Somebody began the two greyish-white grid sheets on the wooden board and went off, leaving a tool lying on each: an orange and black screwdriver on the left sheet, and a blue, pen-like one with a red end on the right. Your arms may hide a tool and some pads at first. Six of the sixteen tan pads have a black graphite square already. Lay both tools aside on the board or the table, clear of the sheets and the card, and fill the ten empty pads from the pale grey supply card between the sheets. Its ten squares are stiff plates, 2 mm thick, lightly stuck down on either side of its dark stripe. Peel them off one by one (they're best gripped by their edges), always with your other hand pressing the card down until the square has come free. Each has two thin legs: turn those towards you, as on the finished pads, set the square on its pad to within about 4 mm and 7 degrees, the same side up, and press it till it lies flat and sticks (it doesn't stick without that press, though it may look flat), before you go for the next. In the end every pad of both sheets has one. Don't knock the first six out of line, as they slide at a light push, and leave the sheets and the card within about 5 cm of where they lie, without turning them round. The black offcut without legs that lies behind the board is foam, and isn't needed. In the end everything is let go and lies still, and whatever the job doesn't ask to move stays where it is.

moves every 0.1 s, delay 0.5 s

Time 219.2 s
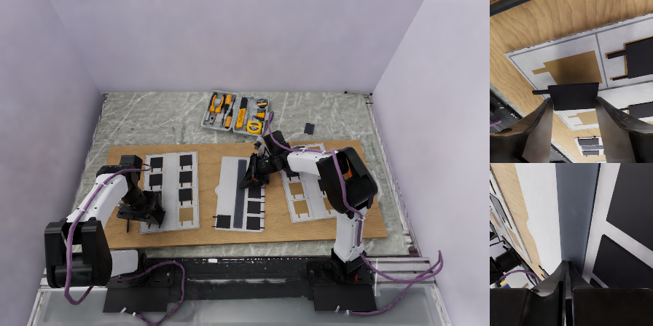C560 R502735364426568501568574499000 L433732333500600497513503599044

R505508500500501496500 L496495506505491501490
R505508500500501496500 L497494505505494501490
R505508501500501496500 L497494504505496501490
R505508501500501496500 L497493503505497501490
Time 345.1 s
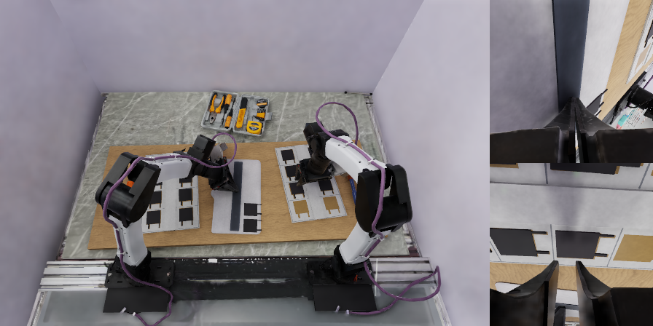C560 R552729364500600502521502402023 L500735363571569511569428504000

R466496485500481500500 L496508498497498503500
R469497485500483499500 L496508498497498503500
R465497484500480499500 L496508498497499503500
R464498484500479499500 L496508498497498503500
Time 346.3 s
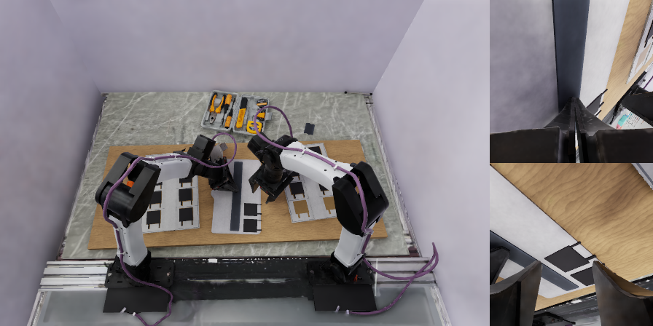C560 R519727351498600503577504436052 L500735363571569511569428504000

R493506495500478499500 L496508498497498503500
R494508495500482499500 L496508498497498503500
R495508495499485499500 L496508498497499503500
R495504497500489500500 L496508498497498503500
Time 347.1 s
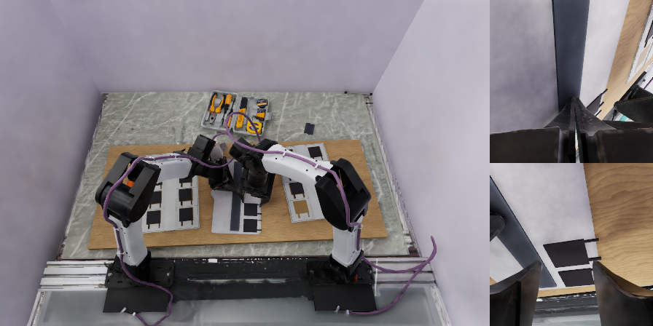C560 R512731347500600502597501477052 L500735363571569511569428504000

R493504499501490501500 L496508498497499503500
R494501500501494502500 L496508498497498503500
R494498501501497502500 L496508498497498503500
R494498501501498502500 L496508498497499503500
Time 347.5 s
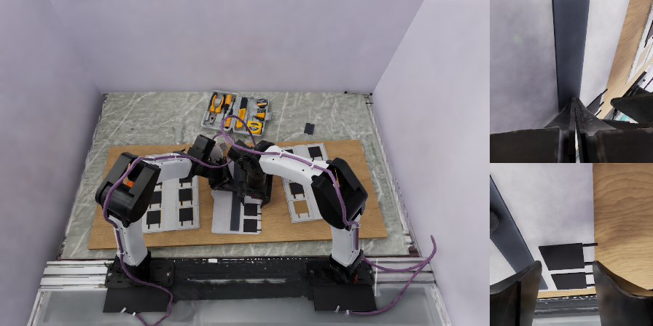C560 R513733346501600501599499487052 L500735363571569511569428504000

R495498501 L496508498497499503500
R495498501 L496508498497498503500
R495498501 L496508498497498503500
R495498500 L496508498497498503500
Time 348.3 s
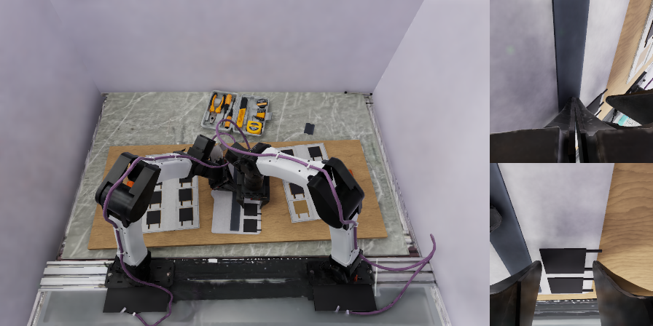C560 R512734345501600501600499496052 L500735363571569511569428504000

L496508498497498503500
L496508498497499503500
L496508498497498503500
L496508498497498503500
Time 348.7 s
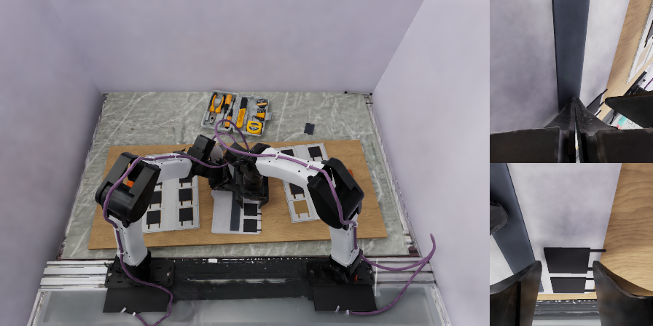C560 R511734345500600502600500497052 L500735363571569511569428504000

R501503498 L496508498497498503500
R502505498498500499500 L496508498497499503500
R503507497498500498500 L496508498497499503500
R504510497497500497500 L496508498497498503500
R504511497497500497500 L496508498497498503500
R505512497497500497500 L496508498497499503500
R504508497498500497500 L496508498497498503500
R503506498 L496508498497498503500
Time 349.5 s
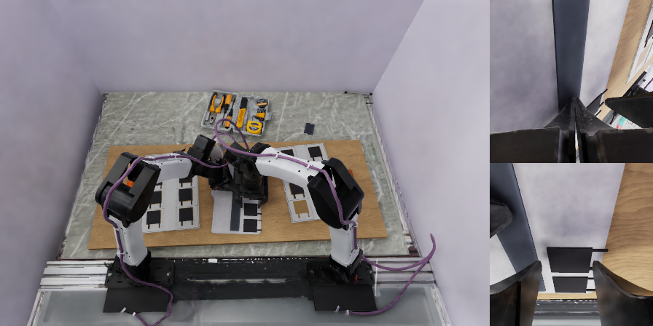C560 R510734345499600502600501497052 L500735363571569511569428504000

R503506498 L496508498497498503500
R503506498 L496508498497499503500
R503506498 L496508498497499503500
R503506498 L496508498497498503500
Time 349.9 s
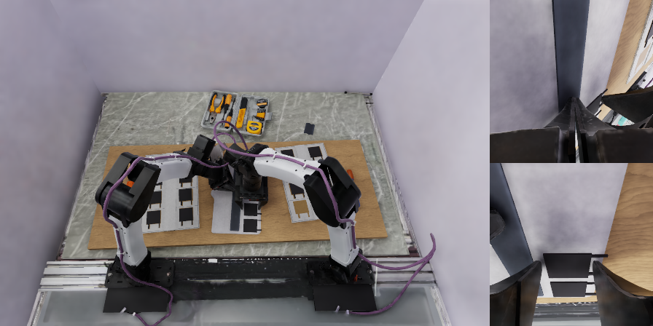C560 R511736345501600500600499497052 L500735363571569511569428504000

R503506498 L496508498497498503500
R503505498 L496508498497499503500
R503505498 L496508498497498503500
R503505498 L496508498497498503500
R503505498 L496508498497498503500
R503505498 L496508498497498503500
R503505498 L496508498497498503500
R503506498499500500500 L496508498497498503500
R503506498 L496508498497499503500
R503506498499500500483 L496508498497498503500
R503506498499500500483 L496508498497498503500
R504506498499500500487 L496508498497498503500
R503506498499500500493 L496508498497498503500
R503506498499500500493 L496508498497498503500
R503506498499501500493 L496508498497498503500
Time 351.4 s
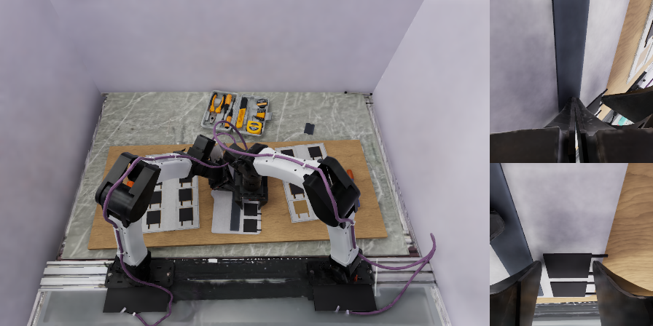C560 R511736345502600500600498497051 L500735363571569511569428504000

R499494503502500502490 L496508498497499503500
R494481507505500504490 L496508498497498503500
R494477507504500504490 L496508498497498503500
R495473506504500504490 L496508498497498503500
R495471506504500503490 L496508498497498503500
R496470505503500503490 L496508498497498503500
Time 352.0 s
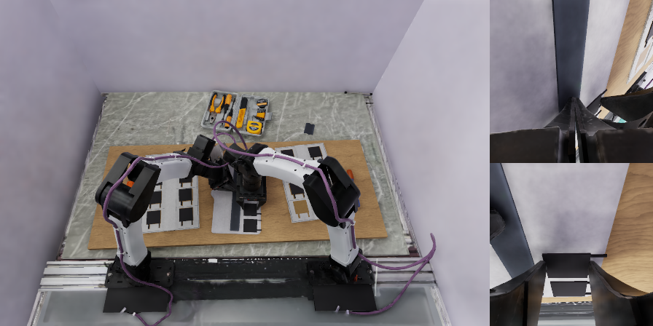C560 R511736345501600499600499497043 L500735363571569511569428504000

R498471503502500502490 L496508498497498503500
R501472501 L496508498497499503500
R511474500501506501490 L496508498497499503500
R519475500500513500490 L496508498497498503500
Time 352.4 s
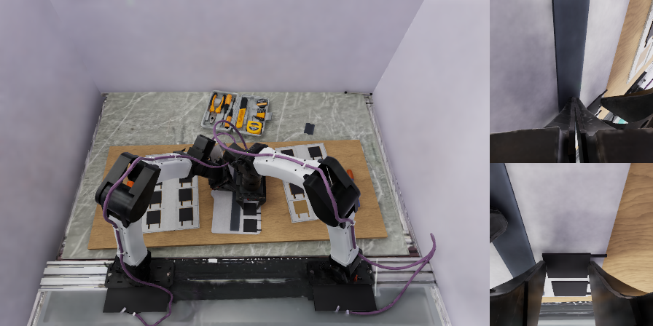C560 R510736345501600500600499497043 L500735363571569511569428504000

R533475502501519501490 L496508498497498503500
R544473503501522501490 L496508498497498503500
R539473505502519502490 L496508498497498503500
R537475507503518503490 L496508498497498503500
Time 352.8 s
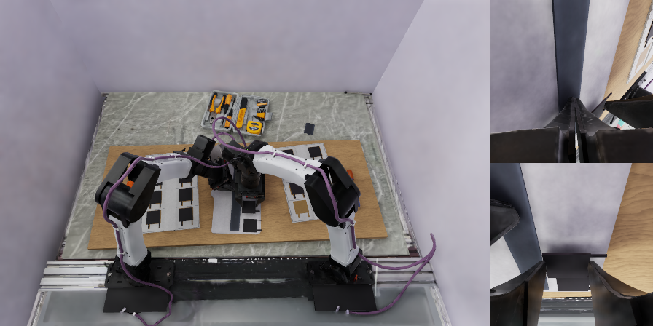C560 R510733346501600500600499497043 L500735363571569511569428504000

R537480505503516503490 L496508498497498503500
R542483503503516502490 L496508498497498503500
R544483507504517503490 L496508498497498503500
R544482509505517503490 L496508498497499503500
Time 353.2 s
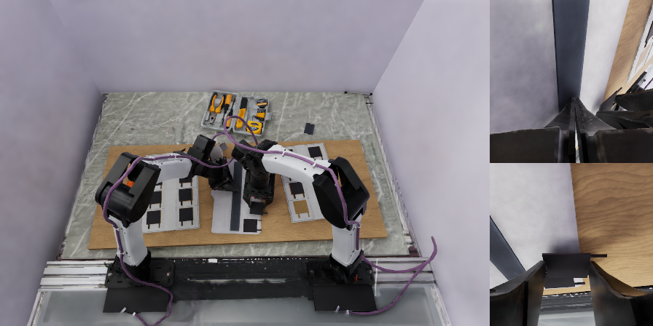C560 R518732345503600498599497485043 L500735363571569511569428504000

R544483508505517503490 L496508498497498503500
R544485508505516503490 L496508498497498503500
R545486508505516502490 L496508498497498503500
R544486507505514502490 L496508498497498503500
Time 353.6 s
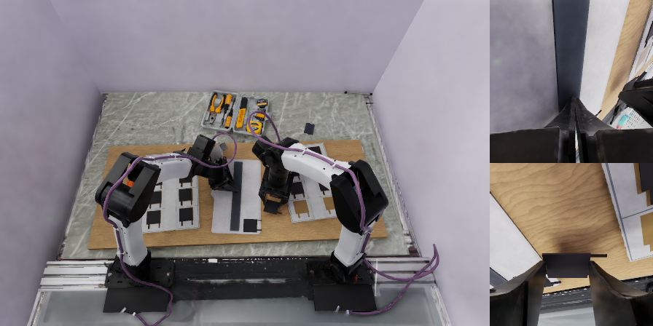C560 R533731346503600496595495468043 L500735363571569511569428504000

R544487507505514502490 L496508498497499503500
R545487507505514501490 L496508498497498503500
R539488506505512501490 L496508498497498503500
R540488505505514501490 L496508498497498503500
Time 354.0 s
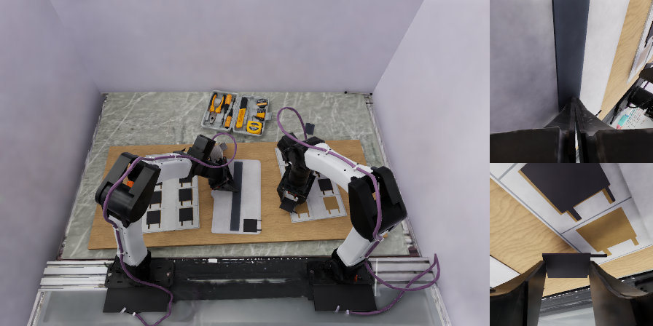C560 R545730347502600495588496453043 L500735363571569511569428504000

R541489504505516500490 L496508498497499503500
R541489504505519500490 L496508498497498503500
R538489505505520500490 L496508498497498503500
R530489504504520500490 L496508498497498503500
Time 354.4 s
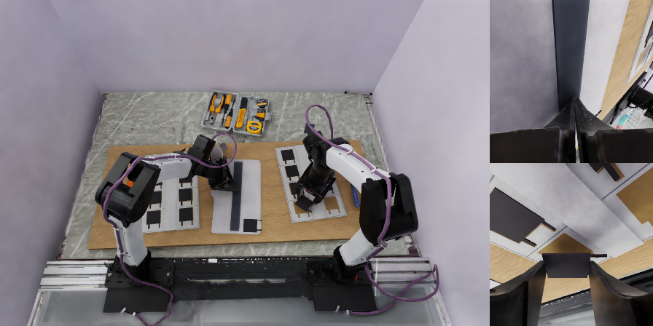C560 R559730348501600495579496439043 L500735363571569511569428504000

R524490503504521500490 L496508498497498503500
R518490502504522500490 L496508498497498503500
R514490502504524500490 L496508498497499503500
R510493501504523499490 L496508498497498503500
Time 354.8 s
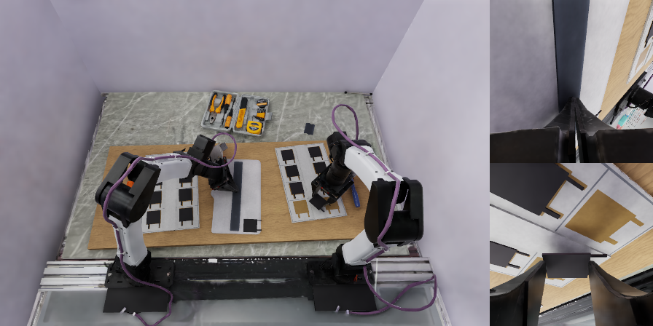C560 R571730349500600495566496425043 L500735363571569511569428504000

R508495501504521499490 L496508498497498503500
R507497501504518499490 L496508498497498503500
R508497502504517499490 L496508498497499503500
R507494504504513499490 L496508498497498503500
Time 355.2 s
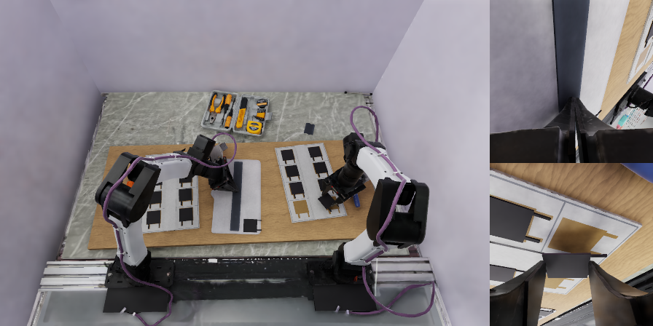C560 R578730349499600494552495414043 L500735363571569511569428504000

R506494503504514499490 L496508498497498503500
R506496503504516499490 L496508498497498503500
R506498501503518499490 L496508498497499503500
R506496501504515499490 L496508498497498503500
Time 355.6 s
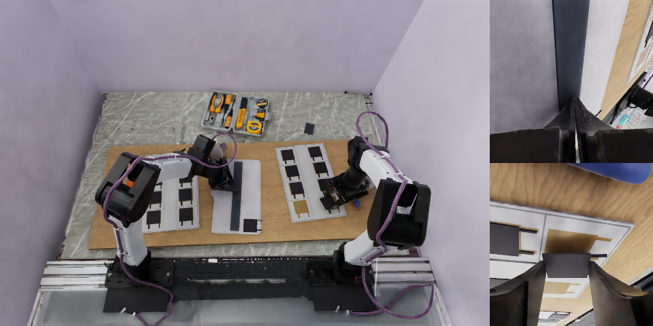C560 R580732348499600493537494407043 L500735363571569511569428504000

R505492503504511499490 L496508498497498503500
R504490504504507499490 L496508498497498503500
R504490504504505499490 L496508498497498503500
R504490503504505499490 L496508498497499503500
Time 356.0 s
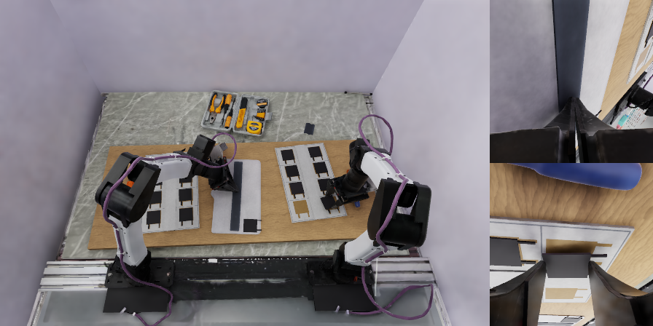C560 R581734349499600494526494404043 L500735363571569511569428504000

R504490503504505499490 L496508498497498503500
R504490503504504499490 L496508498497498503500
R502493502503502499490 L496508498497498503500
R501496501 L496508498497498503500
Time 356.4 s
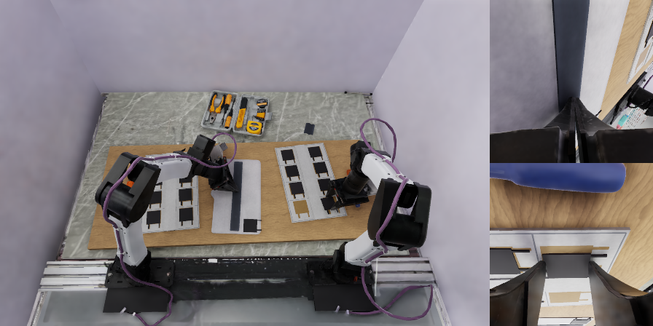C560 R581735348498600493519493402043 L500735363571569511569428504000

L496508498497498503500
L496508498497498503500
L496508498497498503500
L496508498497499503500
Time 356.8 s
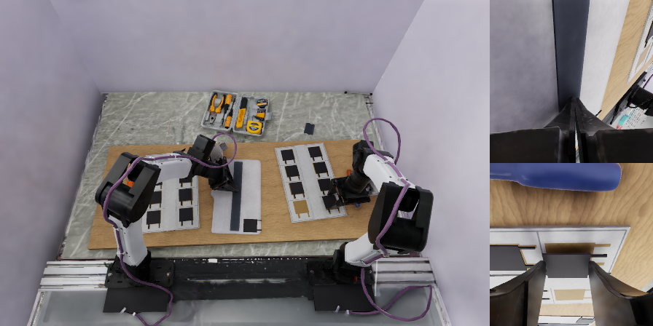C560 R582733349499600497515498401043 L500735363571569511569428504000

R502502498 L496508498497498503500
R504504497 L496508498497498503500
R504504497 L496508498497498503500
R504506497 L496508498497498503500
R502508496 L496508498497498503500
R501508496 L496508498497498503500
R501508497 L496508498497498503500
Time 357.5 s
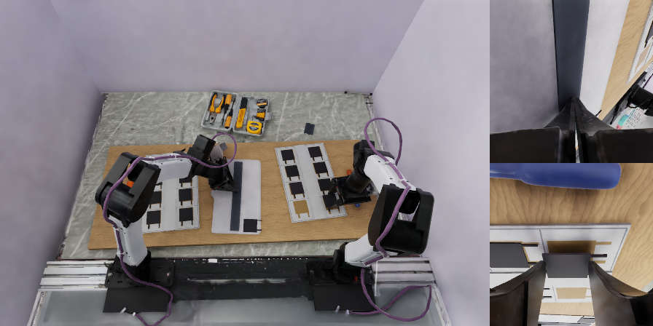C560 R582733349499600498515498401043 L500735363571569511569428504000

R501506498 L496508498497498503500
R501505498 L496508498497498503500
R501505498 L496508498497498503500
R501505497 L496508498497498503500
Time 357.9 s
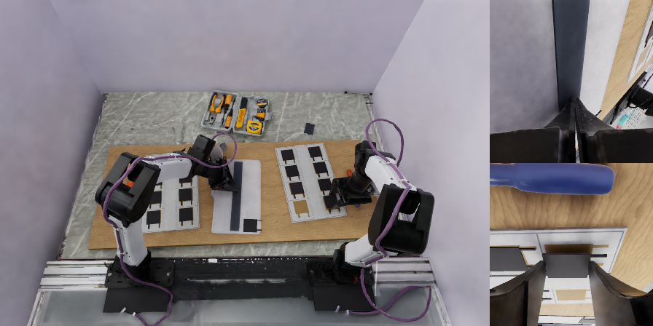C560 R583733349499600497513498401043 L500735363571569511569428504000

R501504498 L496508498497498503500
R501503498 L496508498497498503500
R501502499 L496508498497498503500
R500502499 L496508498497498503500
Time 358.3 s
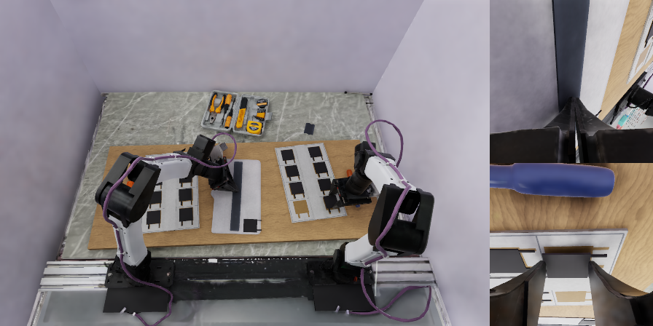C560 R583734349499600498513498401043 L500735363571569511569428504000

R500502499 L496508498497499503500
L496508498497498503500
L496508498497498503500
L496508498497498503500
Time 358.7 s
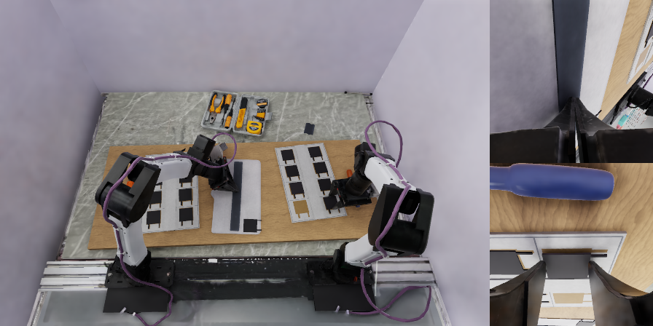C560 R583734348499600498515498401043 L500735363571569511569428504000

L496508498497498503500
R500500500501500500518 L496508498497499503500
R500500500501500500518 L496508498497498503500
R500500500500500500515 L496508498497498503500
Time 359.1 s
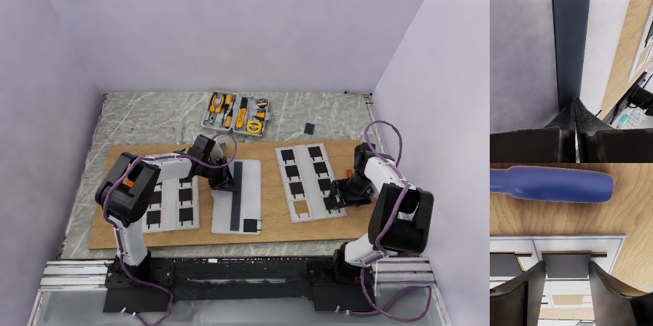C560 R583735348499600497515497401043 L500735363571569511569428504000

L496508498497498503500
R500498501 L496508498497498503500
R500498501 L496508498497498503500
R500498501 L496508498497499503500
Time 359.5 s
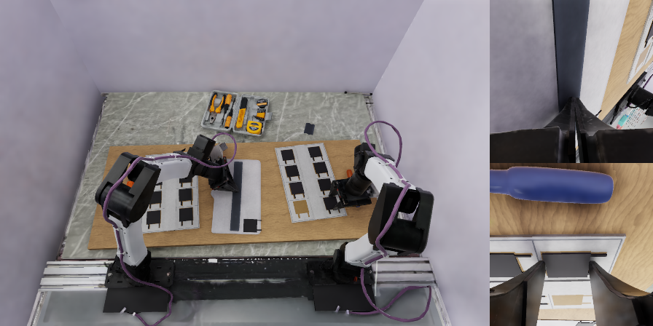C560 R583735348499600497515497401052 L500735363571569511569428504000

R501490505505501499500 L496508498497498503500
R503482509510501498500 L496508498497498503500
R503482509510500498500 L496508498497498503500
R502485507509500498500 L496508498497498503500
R501494503504500499500 L496508498497499503500
R500500501500500500500 L496508498497498503500
R500501501500500500460 L496508498497499503500
R500501501500500500460 L496508498497498503500
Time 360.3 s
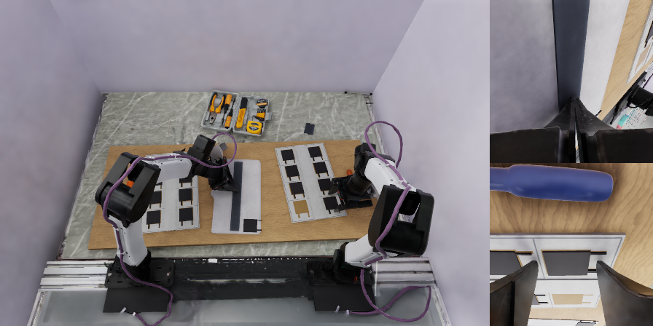C560 R583733349500600502515502401060 L500735363571569511569428504000

R500501501500500500469 L496508498497498503500
L496508498497499503500
L496508498497498503500
L496508498497498503500
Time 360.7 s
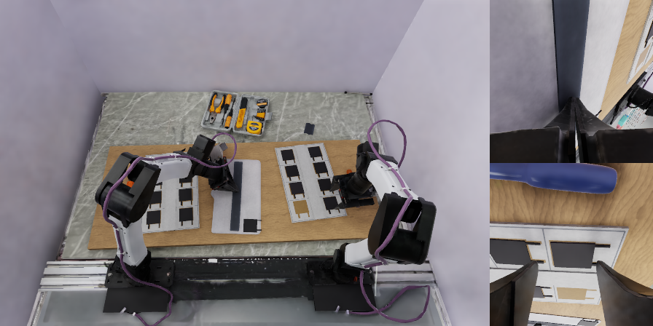C560 R583731350501600504515504401054 L500735363571569511569428504000

L496508498497499503500
L496508498497498503500
R500505499498500500500 L496508498497498503500
R500508497496500501500 L496508498497498503500
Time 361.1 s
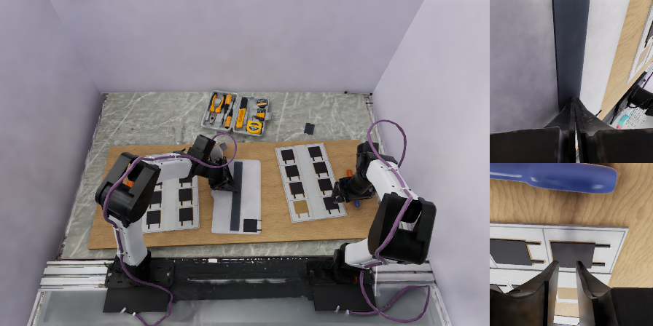C560 R583731350501600504515504401018 L500735363571569511569428504000

R500511496495500501500 L496508498497498503500
R499510496495500501500 L496508498497498503500
R500506497497500501500 L496508498497498503500
R499506496496500501500 L496508498497498503500
